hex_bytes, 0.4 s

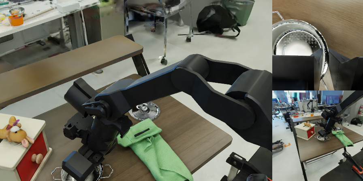R -107 550 458, -29 94 19, 52 -1 86, 4. Camera 576, 0 59 81, 100 0 0

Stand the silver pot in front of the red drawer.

8118077F480C81E806B15
